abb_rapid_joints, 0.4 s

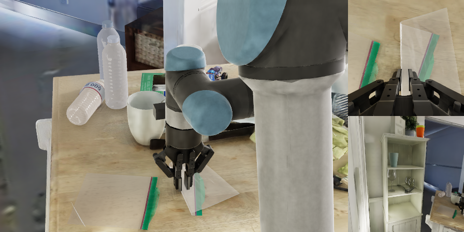R joints -227 -72 117 -135 -90 0, 448 -276 23, 0 1 -100, -73 -68 -1, 11. Camera 46 555 751, 39 -76 -52, -89 -45 0
MoveAbsJ [-226.6,-71.6,117.2,-135.3,-89.7,0.5], vmax, fine, tool0;
g_MoveTo 11.1;

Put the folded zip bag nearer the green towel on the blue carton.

MoveAbsJ [-226.4,-71.9,117.0,-134.7,-89.7,0.7], vmax, fine, tool0;
g_MoveTo 0.1;
